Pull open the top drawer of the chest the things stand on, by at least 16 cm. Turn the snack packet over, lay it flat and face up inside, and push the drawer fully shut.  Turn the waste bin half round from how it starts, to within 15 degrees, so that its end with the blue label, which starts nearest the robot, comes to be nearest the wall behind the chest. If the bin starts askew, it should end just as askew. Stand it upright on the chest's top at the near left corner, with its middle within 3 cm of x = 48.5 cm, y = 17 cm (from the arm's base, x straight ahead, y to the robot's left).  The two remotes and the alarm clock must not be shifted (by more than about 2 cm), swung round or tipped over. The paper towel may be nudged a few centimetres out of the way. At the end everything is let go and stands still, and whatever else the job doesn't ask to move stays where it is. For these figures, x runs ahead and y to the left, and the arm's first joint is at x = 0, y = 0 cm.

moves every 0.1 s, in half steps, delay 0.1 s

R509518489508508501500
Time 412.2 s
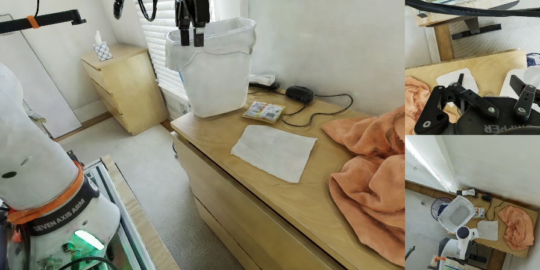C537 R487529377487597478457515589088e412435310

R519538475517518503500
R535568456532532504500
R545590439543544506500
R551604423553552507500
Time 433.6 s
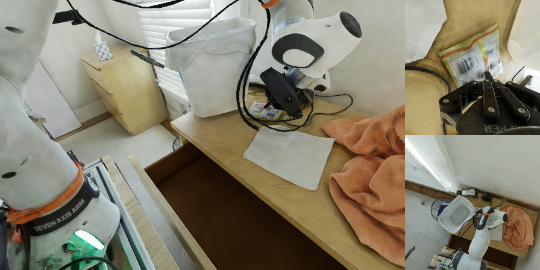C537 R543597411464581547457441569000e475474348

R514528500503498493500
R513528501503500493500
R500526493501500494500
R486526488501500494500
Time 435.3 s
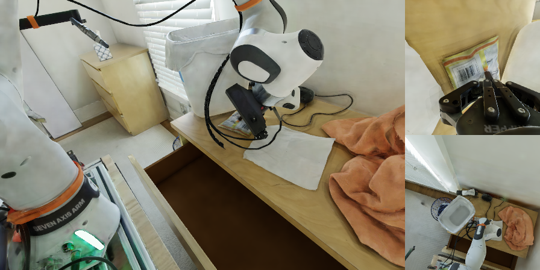C537 R514598395466579550458439568000e463456340

R384518407494494495500
R386518406494494495500
R389520407494496495500
R390520408493496493500
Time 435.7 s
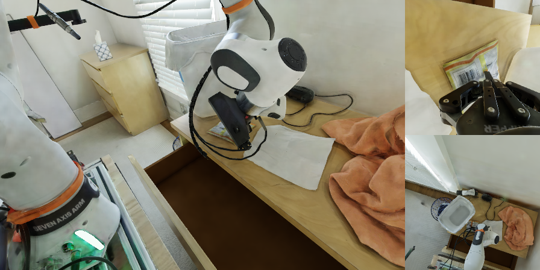C537 R504597388465579550458439567000e458451336

R395518412493496493500
R409518422493494493500
R416518429493494493500
R427518437493494493500
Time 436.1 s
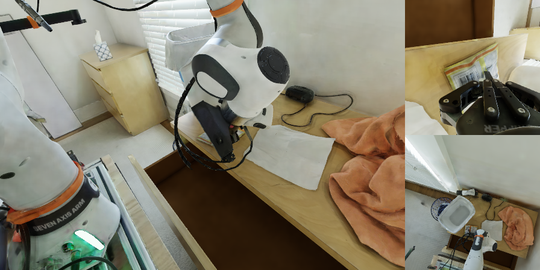C537 R493597379465579551459439567000e454447332

R434518441493494493500
R440518445493494493500
R449518451493494493500
R454518454491494494500
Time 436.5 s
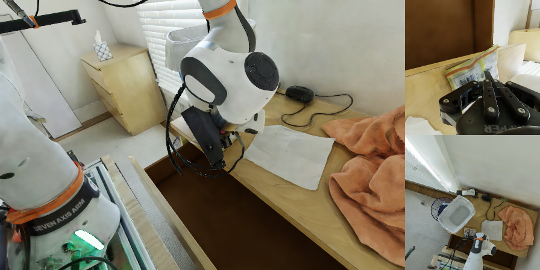C537 R489597376466579551458438567000e452445330

R455518456491494494500
R455518456491494494500
R455518456493494493500
R456518455493494493500
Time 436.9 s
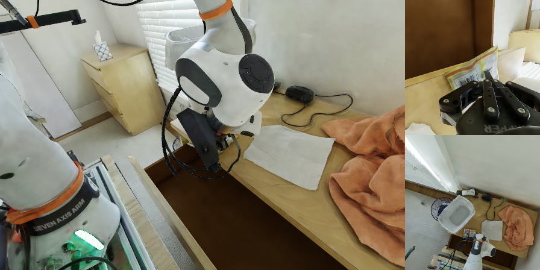C537 R486597374466579551459439567000e450445329

R460518457493494493500
R464518462493494493500
R469518466493494493500
R472518466491494494500
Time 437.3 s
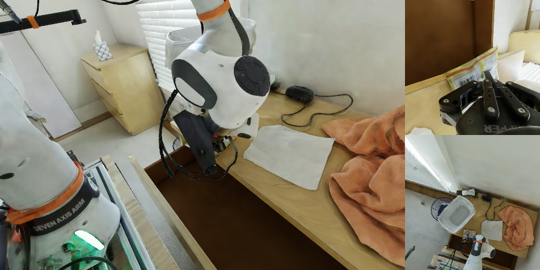C537 R484597373466579551458439567000e450444329

R500500500500500500500
hold
hold
hold
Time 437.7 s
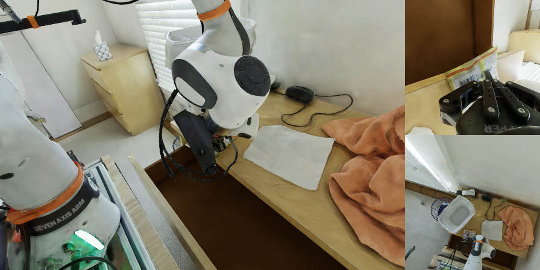C537 R485597373466579551459438567000e450444328

R493502497
R493504497
R494504495
R494504495
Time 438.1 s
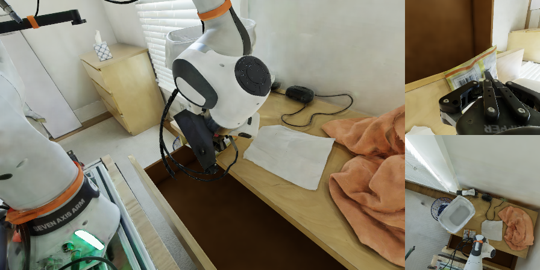C537 R485597374466578552459438567000e450444328

R494504495
R495504493
R495502493
R497502495
R497502495
R498502494
R498502494
R499502496
R499502496
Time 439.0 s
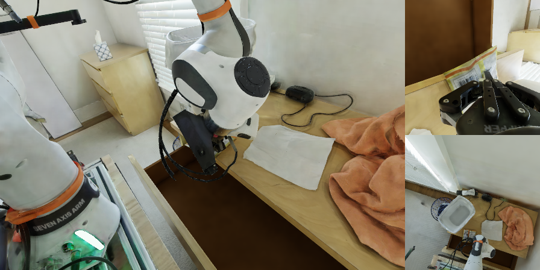C537 R484597373465579551459438567000e450444328

R499500496
R499500496
R499500496
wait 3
R495502493
R491502491
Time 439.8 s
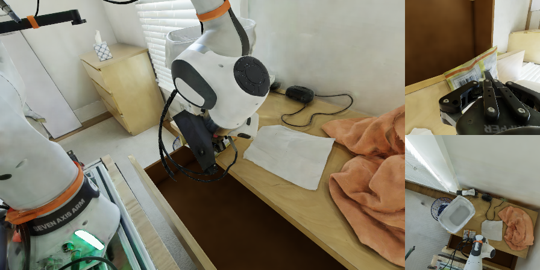C537 R484597373466579551458439567000e450444328

R484504487
R479506483
R480506485
R478506486
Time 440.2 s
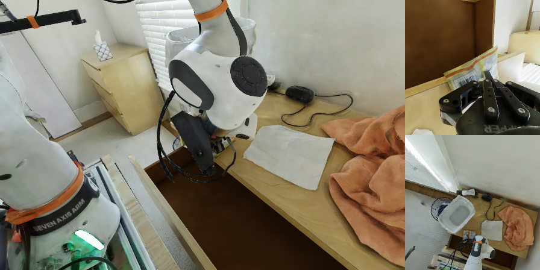C537 R483597371466579550458439567000e449443327

R478508486
R478508486
R482508488
R482508488
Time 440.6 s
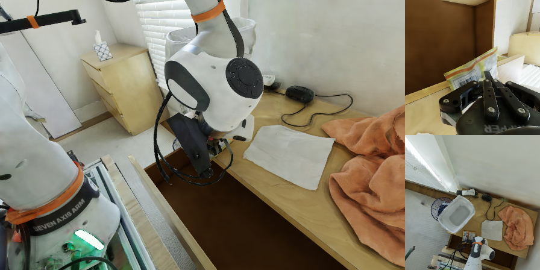C537 R481598370466579550457439567000e448443327

R481508487
R483508490
R487508492
R493506497
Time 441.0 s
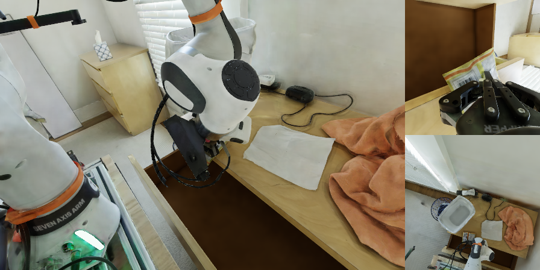C537 R478598368465580549457439567000e447442326

R501504502
R500500500500500500500
R500500500
hold
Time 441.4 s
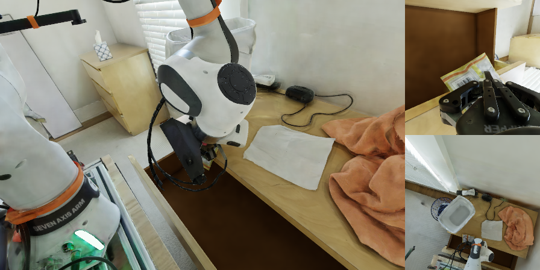C537 R477599367465580549457440568000e447442326

hold
R502498503
R503496505
R503496505
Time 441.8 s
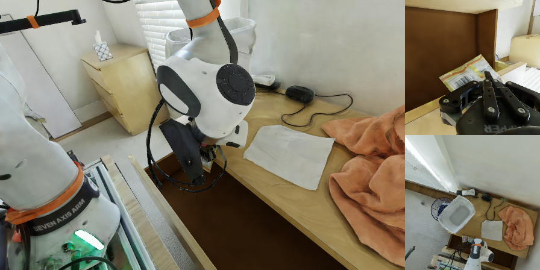C537 R477599366465580548457440568000e447442326

R503496505
R503496505
R503496505
R503496505
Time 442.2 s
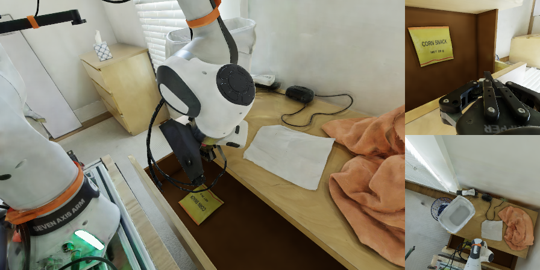C537 R477599366465580548457440568000e447442326

R502496506
R502498506
R499498506
R499498506
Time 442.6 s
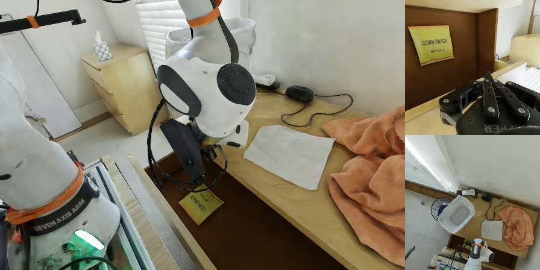C537 R477599366465580548457440568000e447442326

R498498504
R498498504
hold
hold
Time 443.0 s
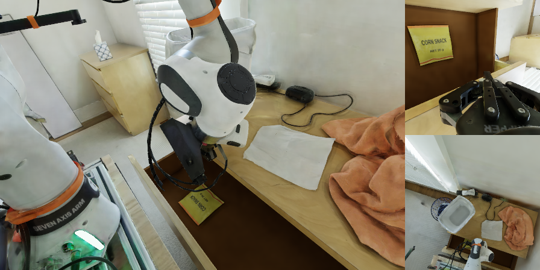C537 R477599367465580549457440567000e447442326

hold
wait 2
R498496497493506500500
R497492492487512502500
R494486487475524503500
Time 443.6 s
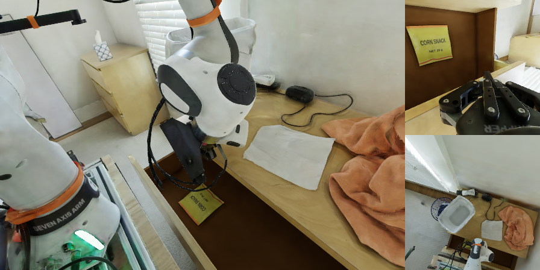C537 R477599367465580549459440569000e446442326

R491480480466532504500
R486474473458536503500
R482470467453538503500
R480472465452540502500
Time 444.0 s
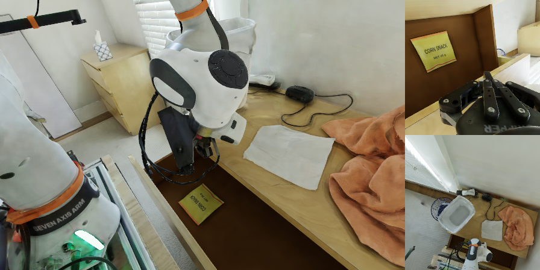C537 R477596366469585542475450583000e441440324

R480478465451542500500
R480488465451542500500
R482498464451542500500
R483506465451544500500
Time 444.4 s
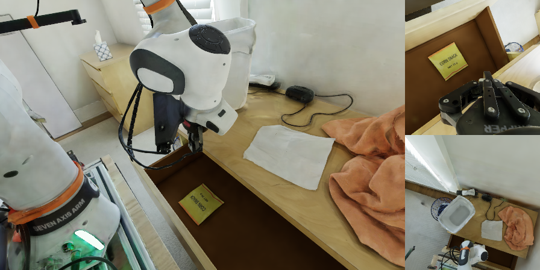C537 R474594363472592528495470595000e434437321

R487512468451544500500
R488514469450544498500
R489516471452542497500
R489516474454542498500
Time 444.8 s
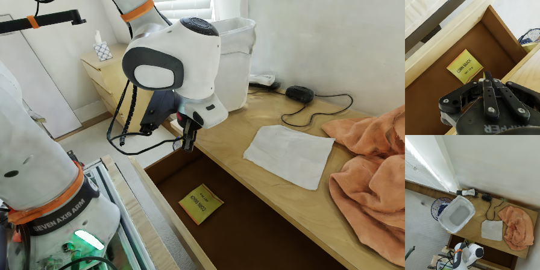C537 R472595360473596510517494598000e432437321

R490518475454542498500
R490522475454544500500
R487524475453544503500
R488524479455542505500
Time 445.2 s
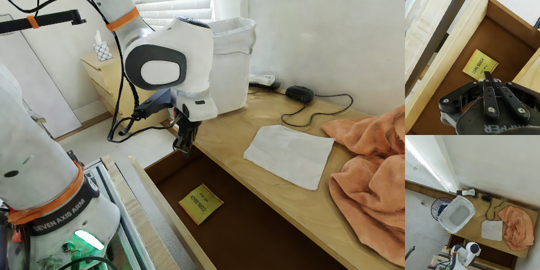C537 R469597356473596495538515591000e433437323

R490522482455542505500
R491530484459538504500
R491538487464534501500
R488554486474524498500
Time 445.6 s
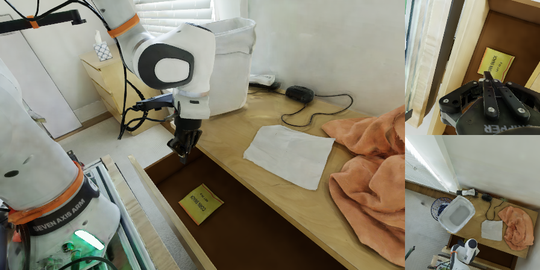C537 R468599354469594485554530578000e436439326

R485566486484518494500
R485578486495510489500
R486586488501504484500
R484580487504500485500
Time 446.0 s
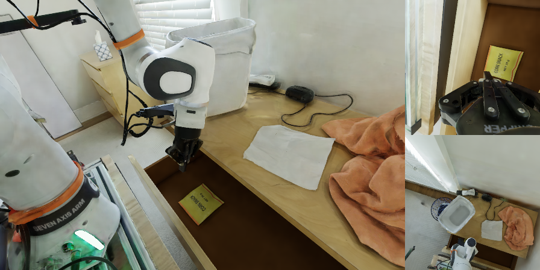C537 R466608352470594482563534570000e444443332

R480572489505498487500
R485548496503498491500
R490530502503498493500
R493514507
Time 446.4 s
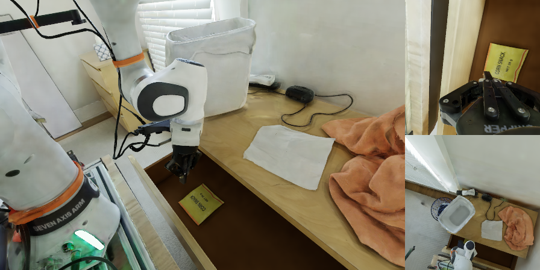C537 R464616349474595483564531570000e449447337

R494508509
R495506511
R494504509
R493504507
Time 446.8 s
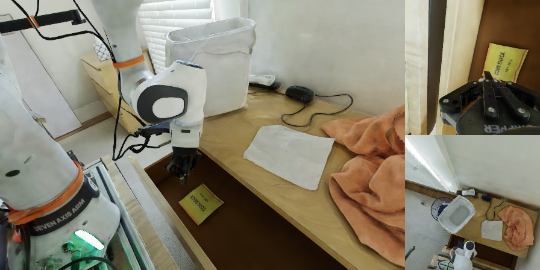C537 R464616350475595483564529571000e450447338

R492504503
R496504498
R499502498
hold
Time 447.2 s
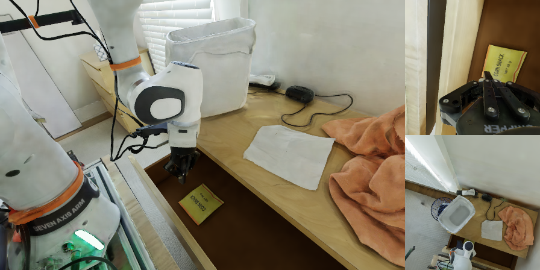C537 R463617350476596484564528571000e450447338

hold
hold
hold
hold
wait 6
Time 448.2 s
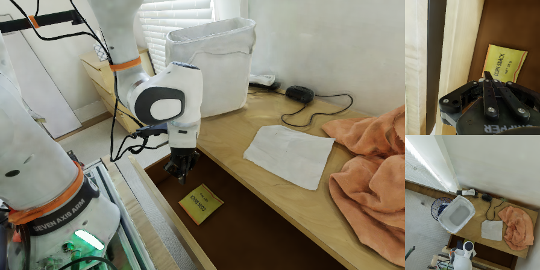C537 R463617350476596484564529571000e450448338

hold
R504510502503500498500
R505522504504500495500
R507542503507500493500
R503558500508500490500
R503574500509500489500
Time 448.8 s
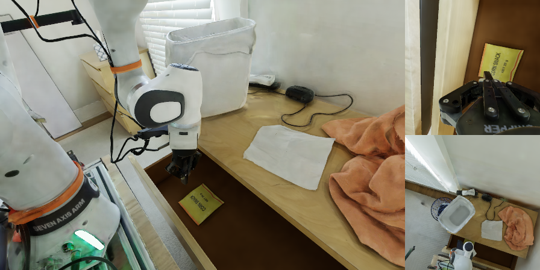C537 R465620352480597487566523572000e454451340

R503584498509500489500
R504586499509500489500
R508586501508500490500
R513584505508498490500
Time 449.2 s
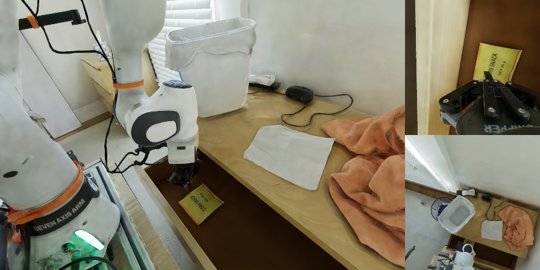C537 R466630352487599492567515572000e463460347

R516582509506498491500
R516576509507498493500
R517572507505498494500
R516562506504498495500
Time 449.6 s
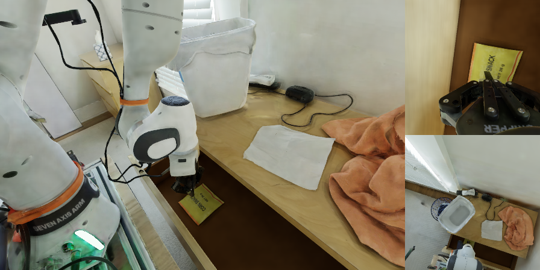C537 R467639353491600496568509572000e470472352

R515552504504496495500
R511536502502496496500
R507524500
R506514498
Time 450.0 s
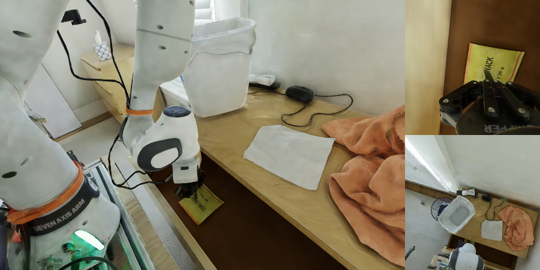C537 R468645354493600497569507572000e473478354

R508508497
R507506495
R507506495
R504506495
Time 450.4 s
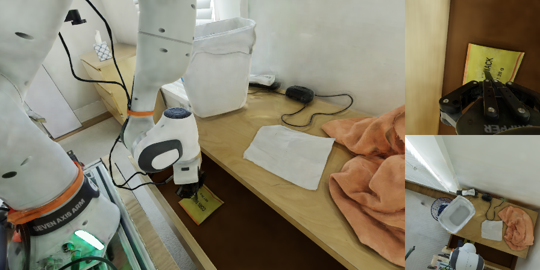C537 R468645354493600498568507573000e474480354

R504504495
R502504496
R502502496
hold
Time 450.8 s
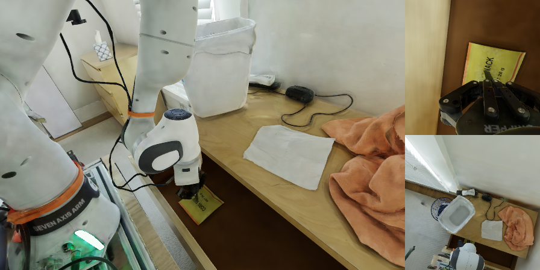C537 R469646354493600498567506574000e475480354

hold
hold
hold
hold
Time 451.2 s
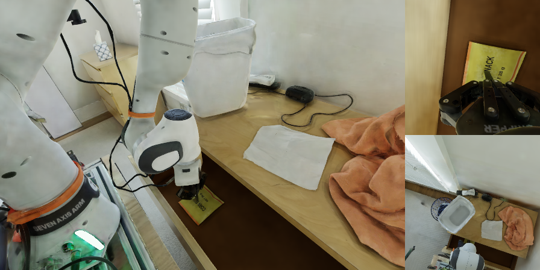C537 R469646354493600497567507573000e475480354

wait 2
R502504503
R503510505
R506520505500500497500
R506528505
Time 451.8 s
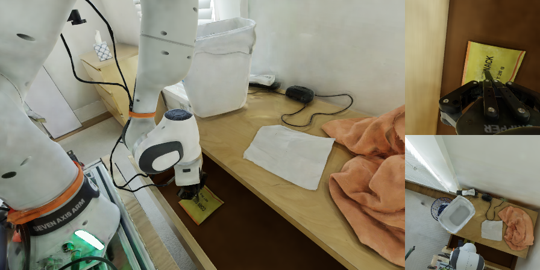C537 R469647354494600498568506573000e475481354

R503536505
R503538505
R502536503
R502530503
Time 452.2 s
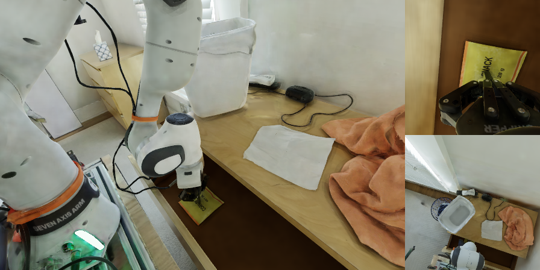C537 R470650354494600498568506573000e476485355

R501520502
R501516502
R493514497
R488512494498500504500
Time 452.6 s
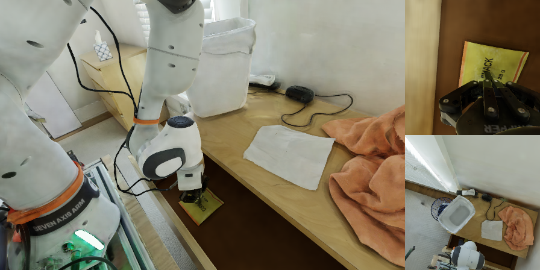C537 R470652354494600498568505573000e477487356

R477512484493502507500
R467510477491504511500
R456510468487504516500
R443510460483506521500
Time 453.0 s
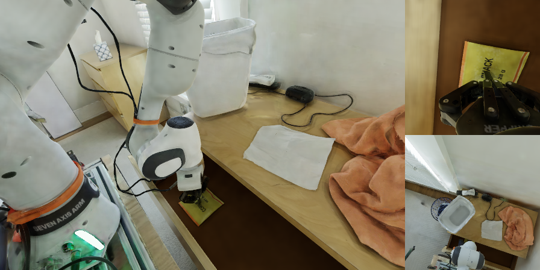C537 R470652354494600497568506573000e477487356

R435508455482506523500
R430506452481506525500
R430506452481506525500
R430506452480506524500
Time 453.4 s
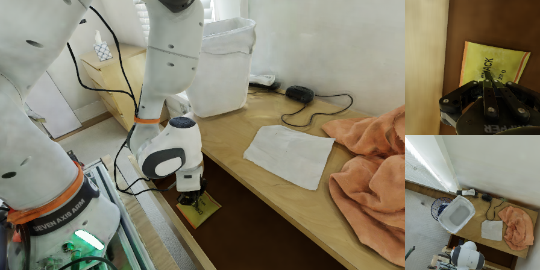C537 R467653351489599493569513571000e477486356

R437506459485506520500
R444506466487504516500
R453498472490502514500
R460488477491502511500
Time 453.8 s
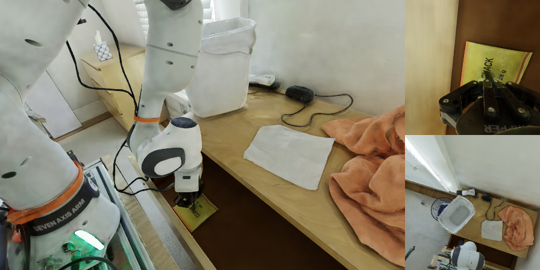C537 R464653349486599491569516570000e476486355

R470478485494500509500
R477468492496498508500
R487466499498496504532
R497466507500494503532
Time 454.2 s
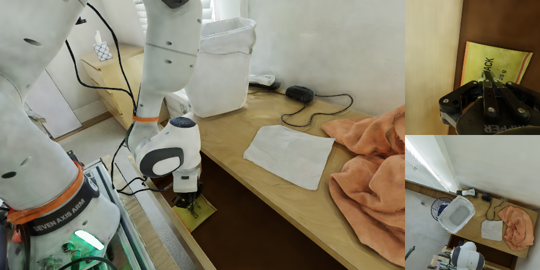C537 R463652349485598491569517570002e476485355

R506472513503494500540
R510478515503494498540
R510486515503496498540
R511492516505496497540
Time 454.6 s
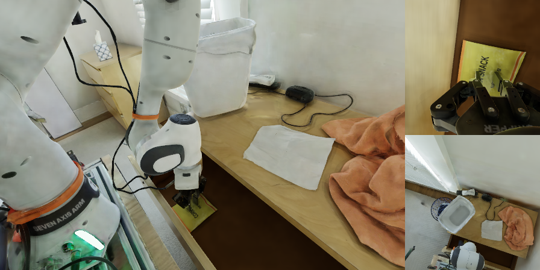C537 R465650350487599492568515572036e475483355

R511496516505496497540
R511498516505498497538
R505498514503498498529
R501500509502498499519
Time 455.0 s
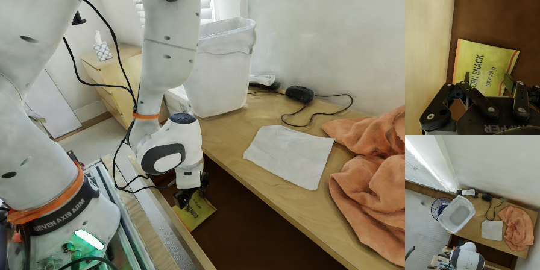C537 R468650352489599494568512572079e475483355

R497500507501498502510
R496500505
R496500505
R495500506
R496500505
R495500503
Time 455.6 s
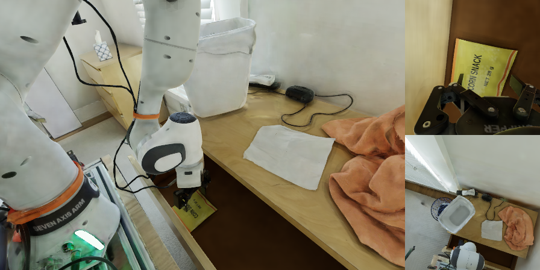C537 R468650352490599494567511573089e475483355

R497500502
hold
hold
hold
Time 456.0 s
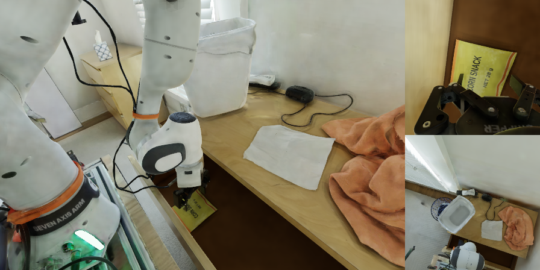C537 R468650353489599494566511574089e475483355

hold
R502502499499502498500
R506506498
R509510499502500496500
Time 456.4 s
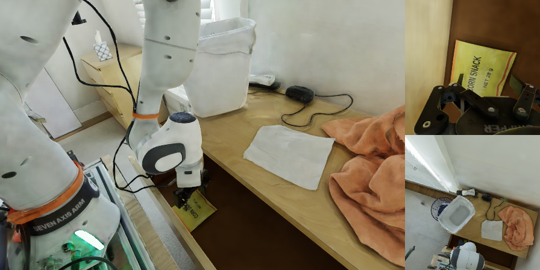C537 R468650353489599494567511573089e476483355

R513514498
R515516497504500495500
R518516497503500493500
R515516497504500495500
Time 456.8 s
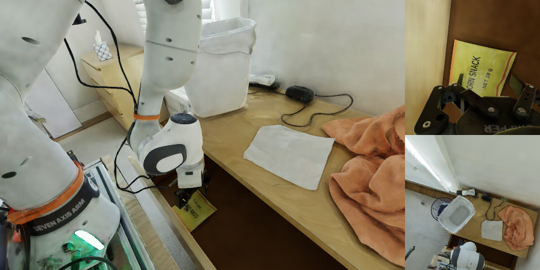C537 R468651353490599495567511573089e476484355

R512518496
R510522498500500497500
R510526498
R510526498500500500500
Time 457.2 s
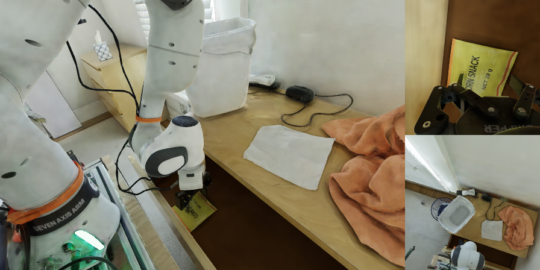C537 R469653353489599494567511573089e477487355

R509526496
R503518491498500501500
R496510488495500503500
R487502482495500506500
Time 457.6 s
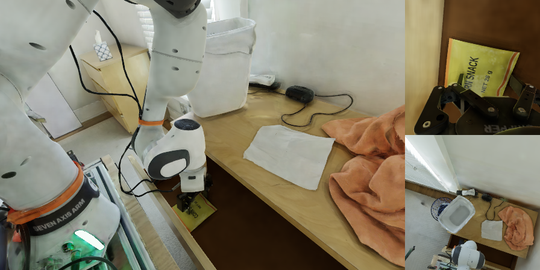C537 R469656353489599494567512573089e478489356

R481496477493498507500
R480492475493498507495
R476488473493498507495
R479484473495498506493
